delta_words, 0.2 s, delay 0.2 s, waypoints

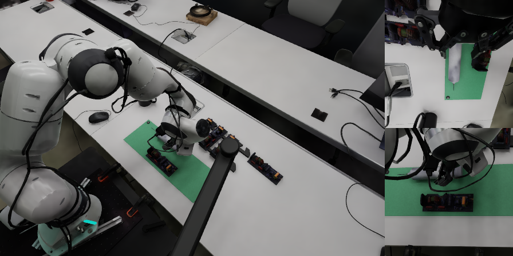R -114 924 559, -45 82 34, -65 -4 -76, 75. Camera 977, 0 82 57, 100 0 0

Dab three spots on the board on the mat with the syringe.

R right 2 down 18 away 6 tipaway 2 cw 1 tipright 1 close 1
